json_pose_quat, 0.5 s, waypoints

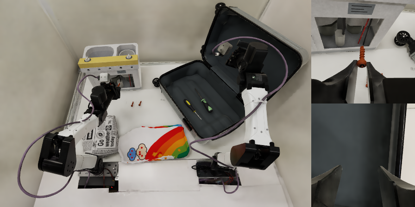R 414 -412 423, 94 -22 -27, 22 -23 95, 59. L 401 219 193, 96 -16 -22, -11 -96 25, 13. Camera -174 -17 949, 53 2 -85, 1 -100 -2
{"right": {"position": [0.414, -0.412, 0.423], "rotation": [0.438, 0.665, 0.438, 0.418], "gripper": 0.059}, "left": {"position": [0.401, 0.219, 0.193], "rotation": [0.131, 0.780, 0.034, 0.610], "gripper": 0.013}}

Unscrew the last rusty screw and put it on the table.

{"right": {"position": [0.397, -0.443, 0.481], "rotation": [0.554, 0.601, 0.412, 0.401], "gripper": 0.060}, "left": {"position": [0.399, 0.160, 0.166], "rotation": [0.130, 0.817, 0.015, 0.562], "gripper": 0.000}}
